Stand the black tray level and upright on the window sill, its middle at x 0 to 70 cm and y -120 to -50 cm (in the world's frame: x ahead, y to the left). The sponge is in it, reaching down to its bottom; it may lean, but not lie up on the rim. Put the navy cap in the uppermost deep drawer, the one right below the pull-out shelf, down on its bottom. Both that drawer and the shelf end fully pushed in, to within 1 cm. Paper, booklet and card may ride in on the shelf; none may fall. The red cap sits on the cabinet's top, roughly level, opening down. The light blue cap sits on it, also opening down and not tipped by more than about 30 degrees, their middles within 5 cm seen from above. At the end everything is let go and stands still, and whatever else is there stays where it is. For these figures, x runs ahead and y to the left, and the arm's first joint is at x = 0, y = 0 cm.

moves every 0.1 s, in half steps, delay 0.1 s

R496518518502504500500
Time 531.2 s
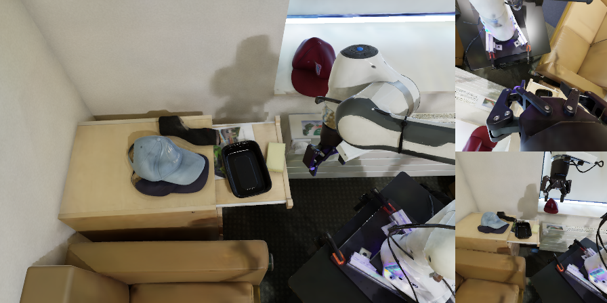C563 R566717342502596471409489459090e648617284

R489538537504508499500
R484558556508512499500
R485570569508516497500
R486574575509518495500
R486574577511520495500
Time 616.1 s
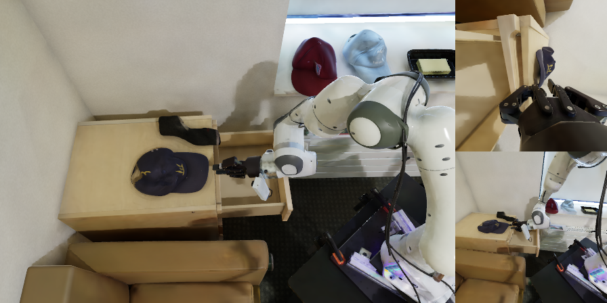C563 R488793377405531506469405502034e588662355

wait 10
R484502498
R468504500500496500500
R460510501
R453518504
R453520502
R453522502
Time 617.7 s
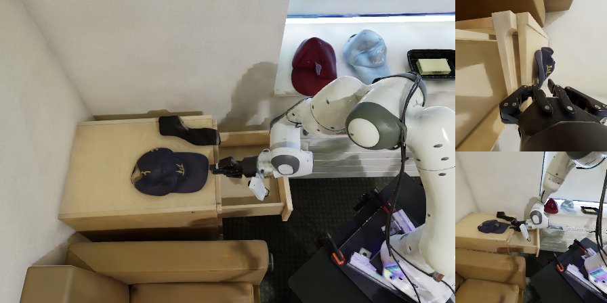C563 R484793377405530506470405501034e587664355

R451518502
R451512504
R449508505
R449506507
R461506507
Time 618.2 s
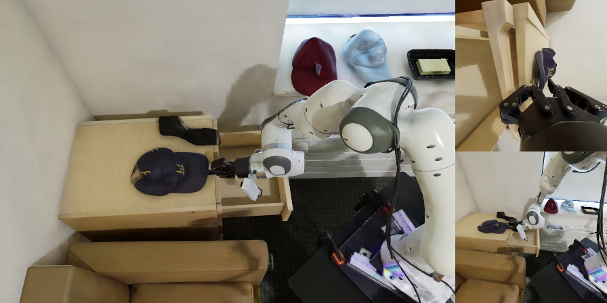C563 R478794377405530504470405499034e584667355

R471508506494502497500
R481508504494502499500
R485508504494502499500
R487506504
R487506504
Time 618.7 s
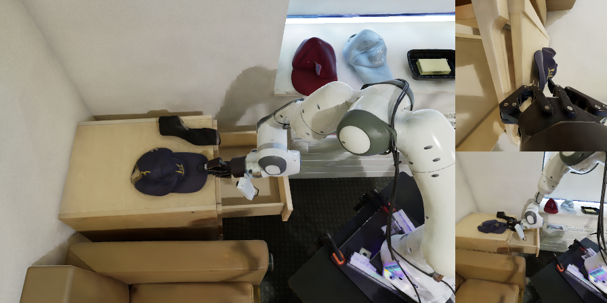C563 R475794377405531504469405500034e583668354

R490504503496502499466
R492504501498502500466
R496502501500502500469
R500502502500500498478
R506506501500500498483
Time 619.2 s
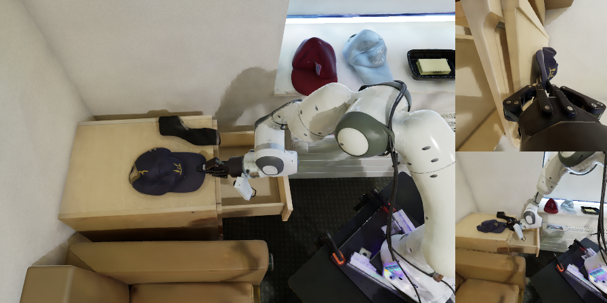C563 R473794378405530505470405502017e582669354

R508506501500500498485
R508506501500500498485
R508506501500500498485
R508506501
R508506501
R508506501
R508504499
R508494499499500508490
R506484499500500518490
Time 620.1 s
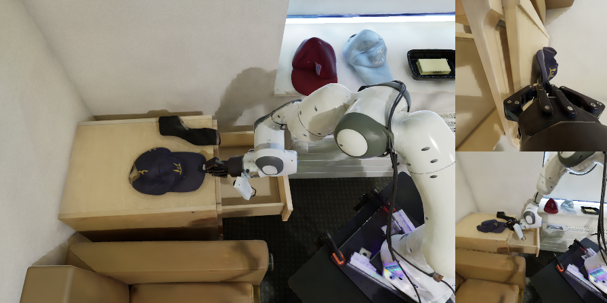C563 R473795378405530505470405501015e582670354

R506468497500500532490
R504452497502500545490
R522440501502498545490
R543432508505496541488
R565430515506494531490
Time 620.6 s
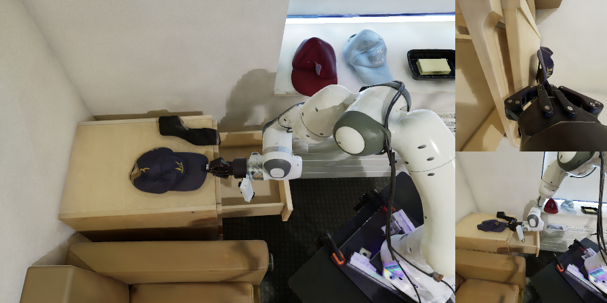C563 R476792378401516505484401503010e584672357

R578426519507492525491
R583422515508492519492
R560426506506494515493
R556422501506492515494
R551422497506492515494
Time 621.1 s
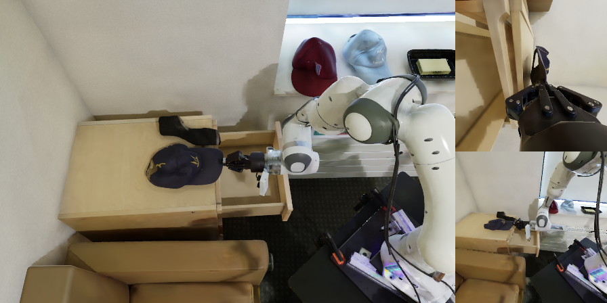C563 R490789384400508503492400503006e591671362

R551422497506490515495
R551426499504492515495
R541430497502494512496
R533434494502494512496
R523434491502494514496
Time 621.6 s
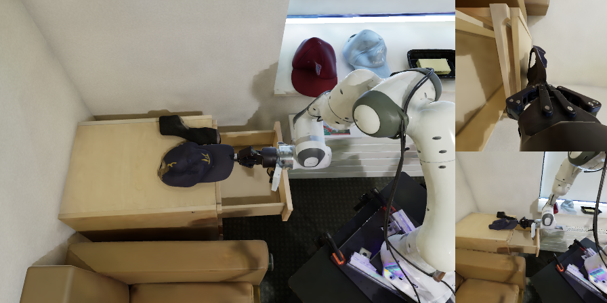C563 R500785386400507501493400501004e596666363

R517434490502494514496
R513436492502494514496
R513436494502494514496
R513436494502494514496
R513438494502494514496
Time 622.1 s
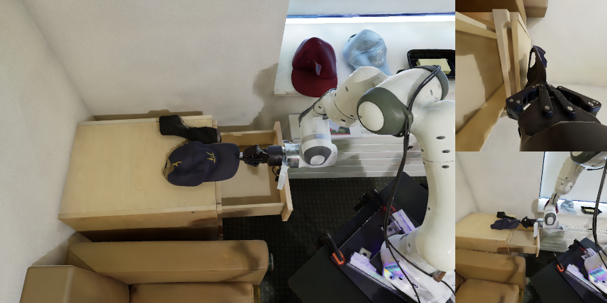C563 R504783386400507500493400502004e598664363

R507440493502494514496
R501442492502494514496
R497442492504496515496
R495444489504496515496
R493444489504496515496
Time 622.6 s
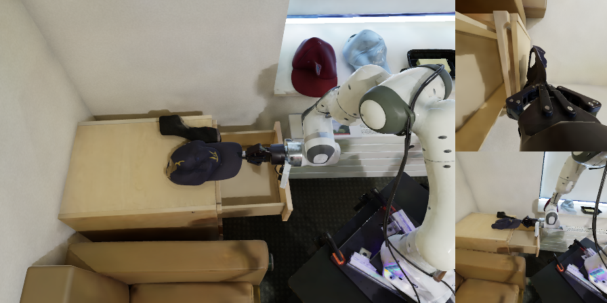C563 R506782387400506500494400502004e599663364

R493446489504496515496
R495454493503496510496
R497468496503498506496
R499482496
R499494496
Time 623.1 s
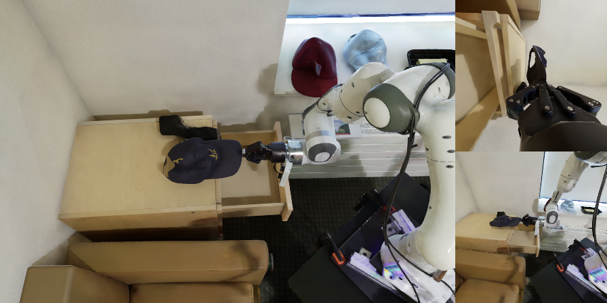C563 R505776386400501498499400501004e601661363

hold
R498506498
R498506500
R500506502
R499506504
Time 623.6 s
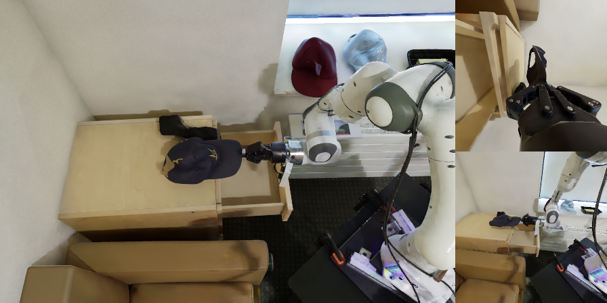C563 R505775385400500497500400500004e601660363

R499506504
R499506504
R497506504
R498506502
R498504502
R497504504
R497502504
R497500504
hold
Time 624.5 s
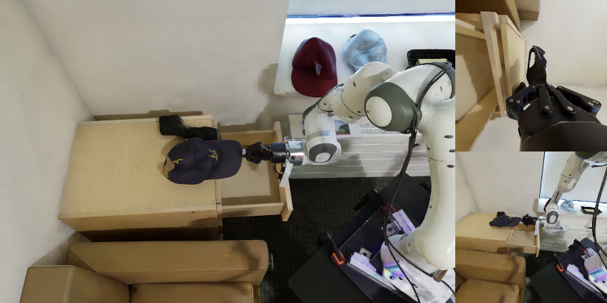C563 R505775385400500498500400500004e601661363

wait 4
R528494504
R556486507
R583478511500502500496
R603470512
R612460509500504500496
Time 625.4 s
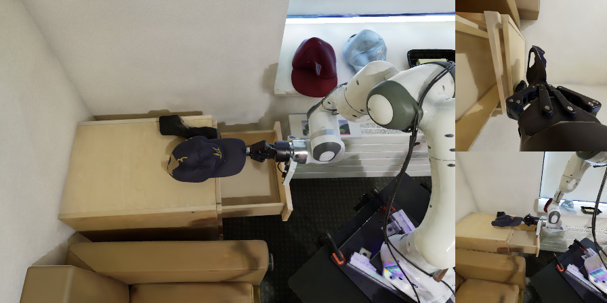C563 R511775387400500498500400500004e604660364

R585462501
R581458497
R581458495
R591456496500498498496
R577460496
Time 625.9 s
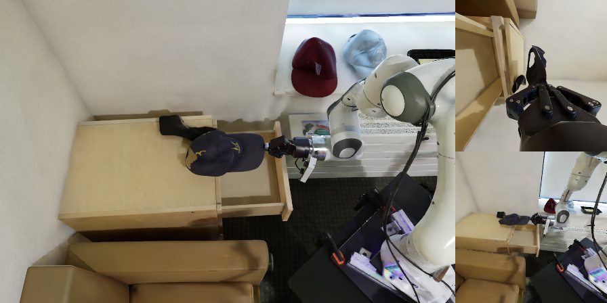C563 R527772390400500501500400500004e611656365

R581458499498502498496
R585458499
R593456498
R575460498
R580464503497502494496
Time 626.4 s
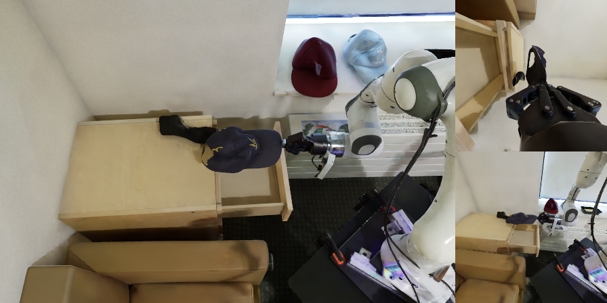C563 R541768392400500502500400499003e618652364

R585470501497502490497
R593472502496502487497
R575472500495502489497
R568496501495502477497
R564520501495502463497
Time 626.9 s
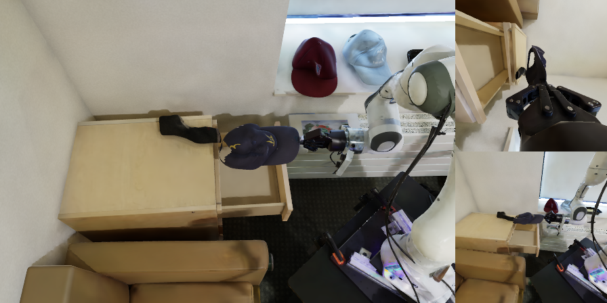C563 R556767394400505504495400499003e623647362

R551546499492502451497
R537556497493500445497
R509564493493500447497
R487570492494500453497
R478562495495502463497
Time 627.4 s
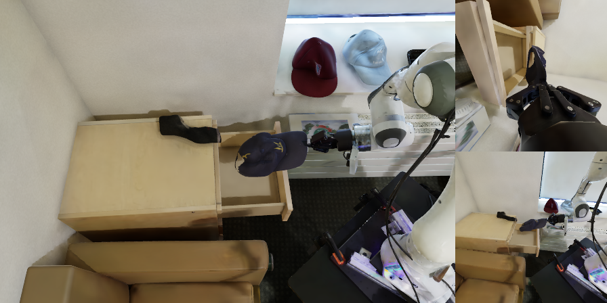C563 R563778395405532504468405500003e621643358

R466564497496504471497
R457568504497506479497
R457566508496506483497
R450574510496504487497
R446580511498504488497
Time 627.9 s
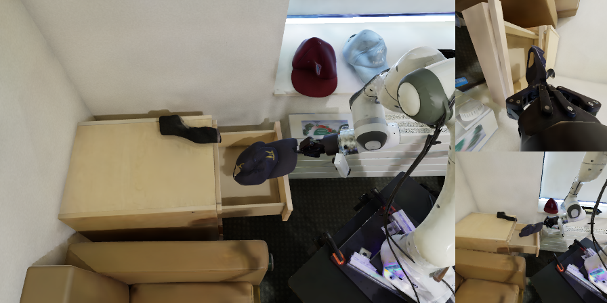C563 R556789394411545504455411501003e613645357

R448576513499504490497
R444578513499504490497
R442580510500502488497
R446574511502502488497
R440572510502502486497
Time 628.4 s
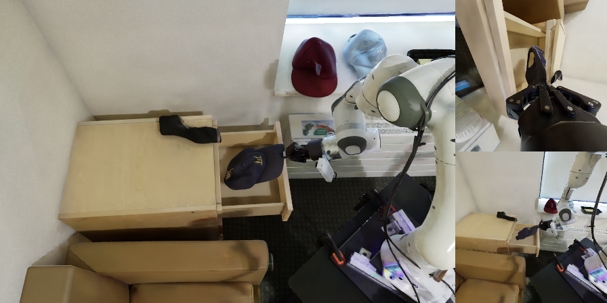C563 R546801394412548505452412504003e606654361

R436570510502502484497
R430564507501502480497
R429558505501502478497
R431558501499502474497
R434564497498502469497
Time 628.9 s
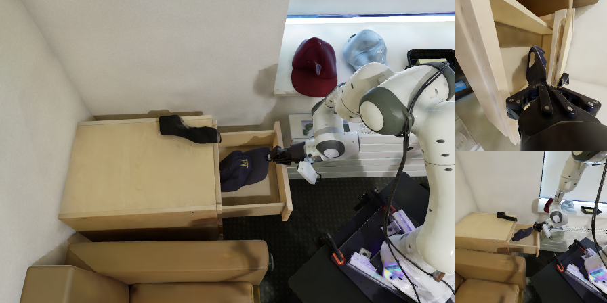C563 R532809396414551505449414503003e598661362

R437570492496502469514
R437574490494502469500
R439572488496502471508
R428556492496504481500
R423538500498506488500
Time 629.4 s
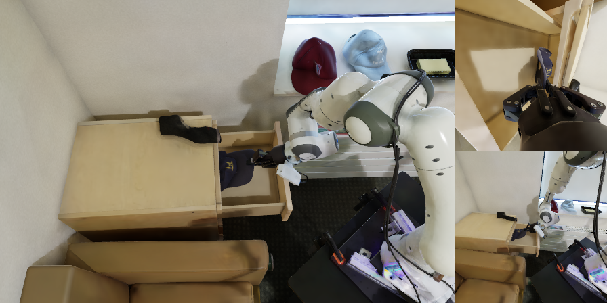C563 R518815394420561504439420502016e589666358

R425534502498506488504
R423534500498506486506
R420534497496506487505
R430544499496506497500
R445558501499506508500
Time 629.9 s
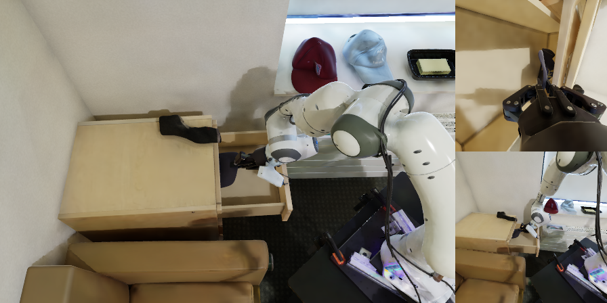C563 R502818393422562504438422502019e582673355

R471574506498506512500
R489582509500504516500
R499568510502504512500
R504560513503504506500e493560505
R504550513
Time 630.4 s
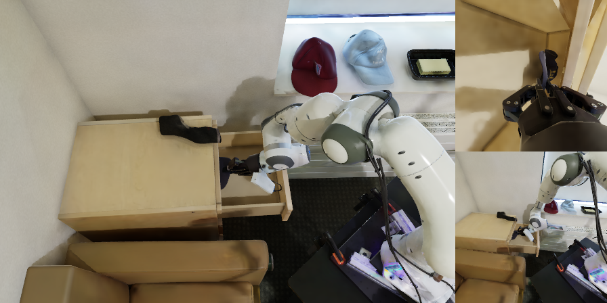C563 R497829392417555504445417504019e580684357

R503544510503502494500
R501534508503502494500
R501532506501502492506
R503532504501502490506
R506534503502502488500
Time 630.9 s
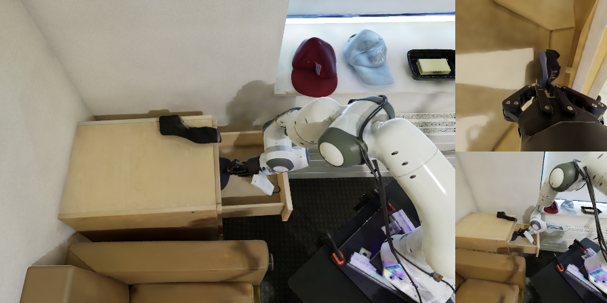C563 R496834393416554505446416504023e580690358

R506534503502502488500
R504532503502502488500
R501528504500502488500
R501522504499502490500
R503516504499502490500
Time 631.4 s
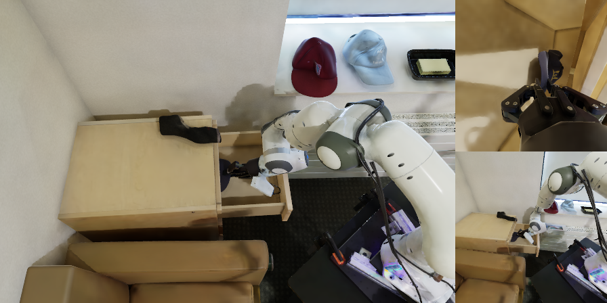C563 R497838392417556505445417503025e579693357

R503512504499502492500
R505510505499502492500
R506510503499502492529
R504508501499502492530
R502506500499502494527
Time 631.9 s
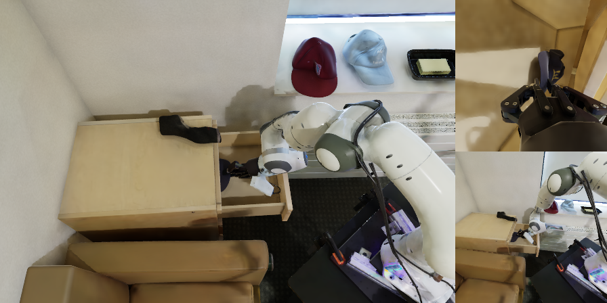C563 R497839393418557505443418503033e578694356

R500502500498502498517
R500500502500502500507
hold
R504498503
hold
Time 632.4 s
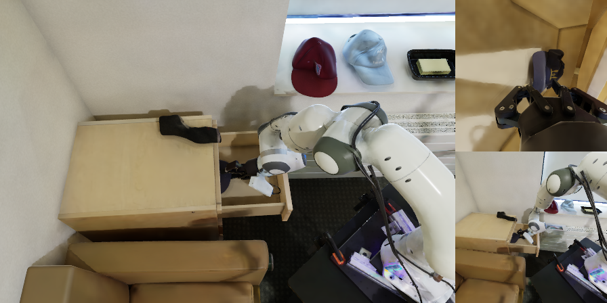C563 R497840393420559505441419504055e577694355

hold
hold
hold
hold
hold
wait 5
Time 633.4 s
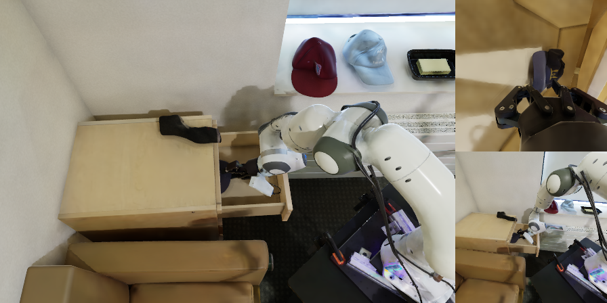C563 R497840393420559506441420504055e577694355

R498496498
R496496497
R496496497
R498496500
hold
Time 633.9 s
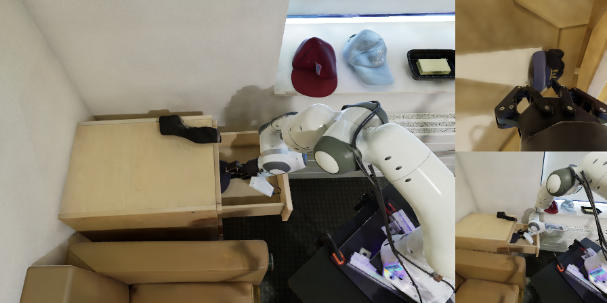C563 R497840393420559506441419504055e577694355

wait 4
R504498499499500490500
R508498499499500478500
R516496500497500461500
R518494498495500449500
R517482496494500451500
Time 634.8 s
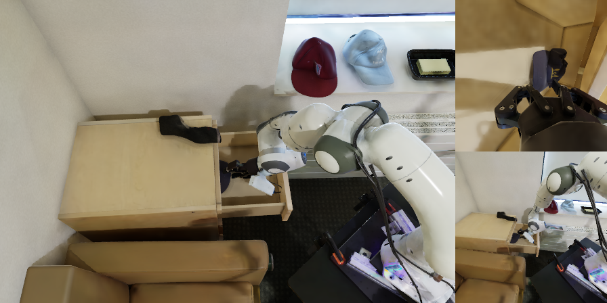C563 R500840394425566506434425504055e577692355

R514472498496502455500
R528444502498502469500
R546420506498504482500
R580400509499504492482
R608388510498504498482
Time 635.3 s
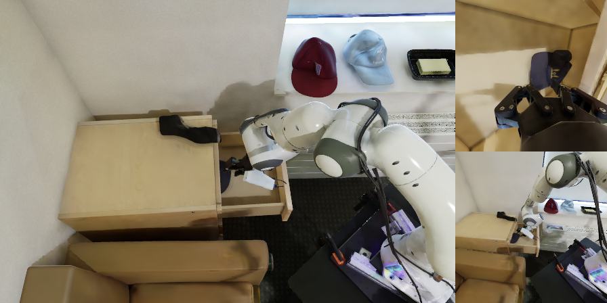C563 R502832393438579504421438505054e574682350

R632384512499502504464
R640382507501500510475
R633398504500500512463
R619416500500500512469
R605430496501500510480
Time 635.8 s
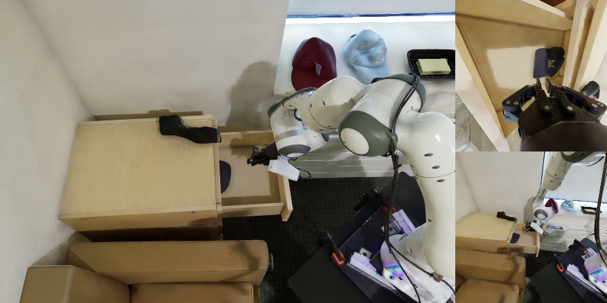C563 R524815396436577505424436506015e585662353

R573450494499498506491
R571462495499498506500
R575470500499496506500
R588476506501496506500
R576480508e526476499
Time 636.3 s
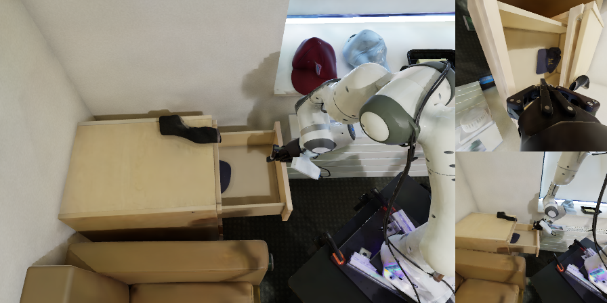C563 R539808395432573505427432506000e594653354

R579484511e526480503
R581488511501498504500
R587492510
R571492512501498504500
R567514513501498506500
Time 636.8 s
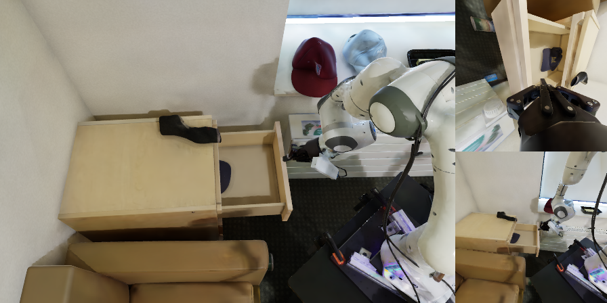C563 R555808396430571506429430506000e600651356

R559536512501498508500
R561558512501498508500
R547558512
R533576512499496504500
R514590516499496504500
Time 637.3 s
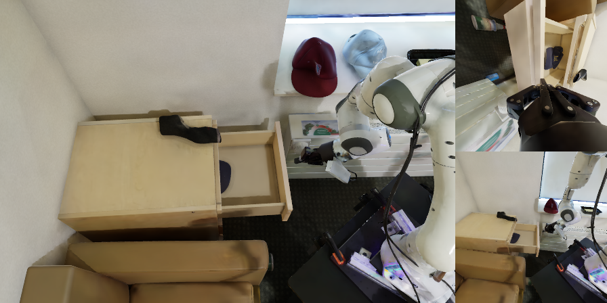C563 R566812395426567507433426506000e605655361

R506604519499494504500
R503590521
R493588521500496502500
R485582522502498502500
R469564522
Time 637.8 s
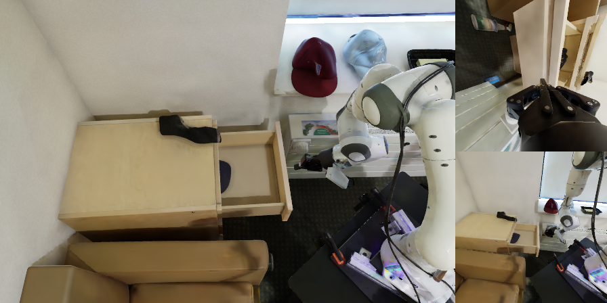C563 R566825395424565505435424506000e604666367

R459552521
R449538517
R447528517
R440524514
R432524511501498494500
